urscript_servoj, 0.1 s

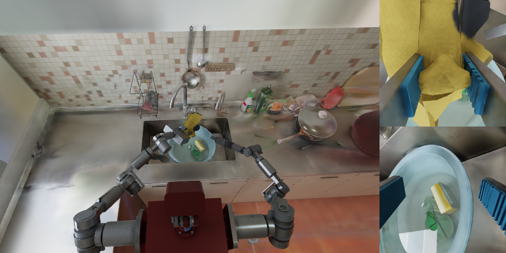R joints 143 -66 33 56 -112 31 30, 603 -237 208, 67 44 -60, 0 -81 -59, 74. L joints -135 -106 140 -64 -19 54 -7, 603 -34 322, 52 -56 -64, -73 -68 0, 33. Camera -97 -2 1413, 56 -3 -83, -5 -100 1
servoj([2.4961, -1.1518, 0.5760, 0.9702, -1.9528, 0.5413, 0.5171]) # right
rq_move(0) # right
servoj([-2.3553, -1.8455, 2.4395, -1.1102, -0.3374, 0.9379, -0.1267]) # left
rq_move(141) # left

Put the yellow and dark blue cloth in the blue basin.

servoj([2.4970, -1.1505, 0.5782, 0.9608, -1.9321, 0.5419, 0.4901]) # right
servoj([-2.3008, -1.8626, 2.4377, -0.9610, -0.3397, 0.7705, -0.0658]) # left
rq_move(255) # left
